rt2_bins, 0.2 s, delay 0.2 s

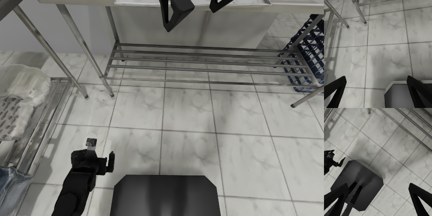R 477 -26 168, 29 20 -94, 57 -82 1, 99. L 350 278 -300, 67 10 -74, -3 -99 -16, 99. Base. Camera 220 24 298, 50 0 -87, 1 -100 0

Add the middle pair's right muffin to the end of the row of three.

0 128 128 128 128 128 128 2 128 128 128 128 128 128 2 136 130 128
